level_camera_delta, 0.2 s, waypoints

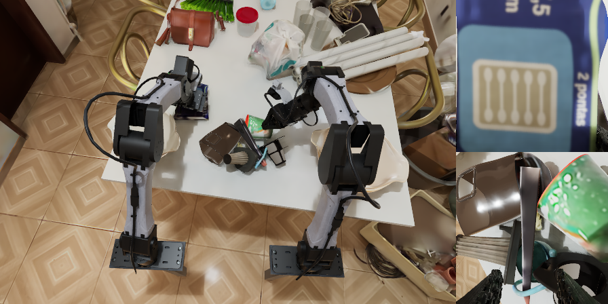R 138 718 469, -62 78 0, 66 53 53, 40. L -123 822 633, 10 90 43, 97 0 -25, 76. Camera 858, 1 89 46, 100 -1 0

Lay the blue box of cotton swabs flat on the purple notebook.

R500500500500500500499 L500525496497499500497
